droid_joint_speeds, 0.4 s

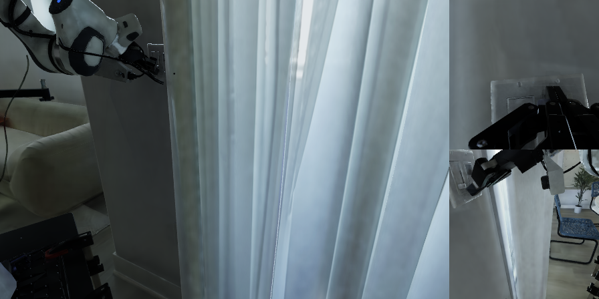R joints -1 -6 36 -145 9 198 3, 540 344 394, 73 42 -54, -43 90 11, 0. Camera 186 -576 510, 52 76 -39, 82 -57 -2

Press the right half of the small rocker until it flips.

[-0.06, 0.04, 0.08, 0.04, 0.08, -0.01, -0.07, 1.00]
